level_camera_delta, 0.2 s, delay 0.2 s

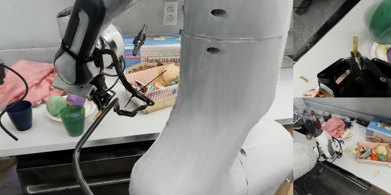R -146 465 753, 13 96 23, -87 0 49, 12. Camera 727, 0 49 87, 100 0 0

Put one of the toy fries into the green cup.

R499453494530478487488
